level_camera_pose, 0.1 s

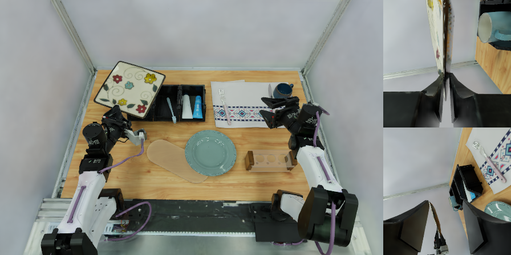R 274 725 520, -30 30 91, 9 95 -29, 54. L -279 707 494, 30 17 94, -9 98 -15, 9. Camera 947, -1 86 51, 100 1 0
R569681380470530591509595471054 L430677374530517594491598485009

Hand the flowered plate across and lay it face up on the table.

R568683379469531590510595471055 L424684372528525593493597477000
